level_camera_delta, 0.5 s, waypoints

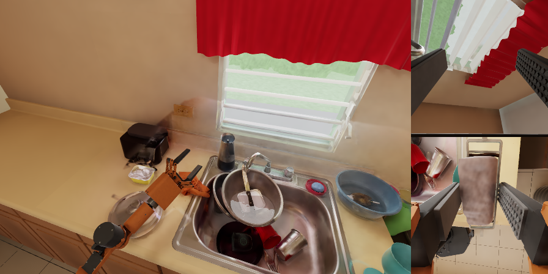R 582 510 218, -9 95 28, 94 18 -28, 40. L -38 461 512, 63 -29 72, -49 -87 8, 71. Base. Camera 761, 0 59 81, 100 0 0

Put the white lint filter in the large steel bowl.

R500500501500500500496 L499500500500500500501 B507515529
